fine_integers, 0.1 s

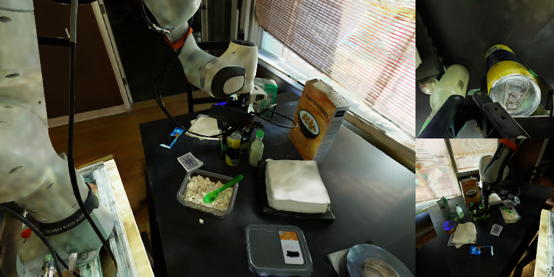R 530 49 127, 0 0 -100, -53 85 0, 58. Camera 151 -395 629, 39 65 -65, 85 -52 -1
53027,4938,12735,-8606,30196,20,5777

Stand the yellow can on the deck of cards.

52940,4474,13729,-8237,30371,-11,1827
